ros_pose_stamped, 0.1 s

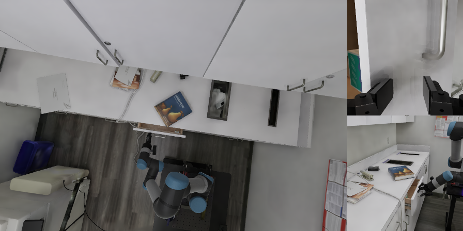R 420 426 -76, 72 -1 -69, -69 1 -72, 33. Camera 479 235 1349, 9 1 -100, 13 -99 0
pose: {position: {x: 0.4202, y: 0.4264, z: -0.0757}, orientation: {x: -0.647, y: 0.653, z: -0.280, w: 0.275}}
gripper: {position: 0.0334}

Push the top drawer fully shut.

pose: {position: {x: 0.4335, y: 0.4263, z: -0.0760}, orientation: {x: -0.647, y: 0.654, z: -0.280, w: 0.275}}
gripper: {position: 0.0336}
